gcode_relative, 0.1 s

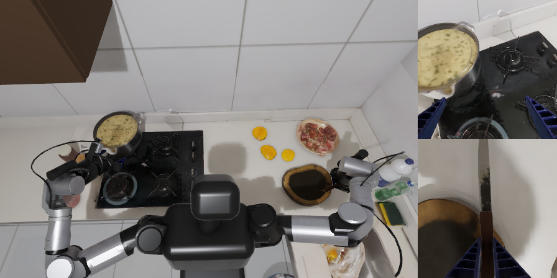R 222 -658 93, 10 -22 -97, -92 -39 -1, 17. L 346 423 282, 75 -29 -59, -37 -93 -2, 103. Camera -128 -6 1214, 50 -1 -86, -3 -100 -1

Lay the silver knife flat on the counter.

T1 G91 G1 X-8.7 Y-18.1 Z-8.1 A-0.2 B-0.1 C-0.3 S8.2
